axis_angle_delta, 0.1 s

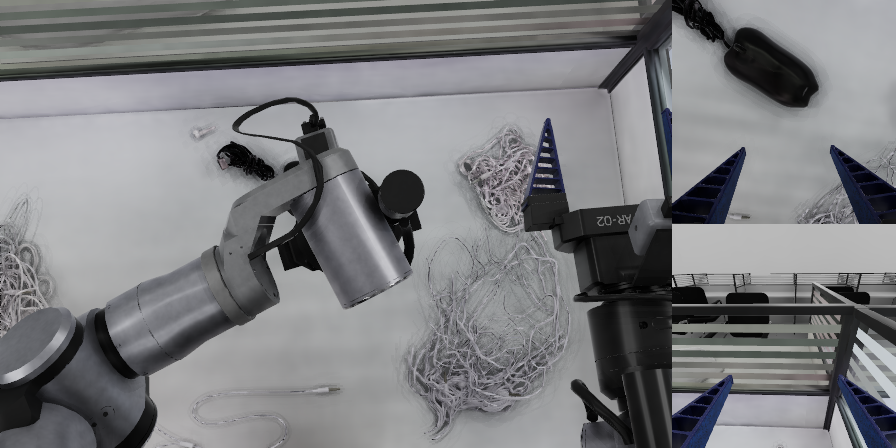R 400 -237 314, 100 3 -4, 3 -100 0, 103. L 353 -11 73, 18 -4 -98, 23 -97 8, 86. Camera 191 15 1023, 19 -1 -98, -6 -100 0

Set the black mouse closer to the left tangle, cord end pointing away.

right position: 0.0 0.0 0.0
left position: 1.1 0.7 0.0; rotation: -0.06 0.09 0.99 9.6; gripper: 8.6
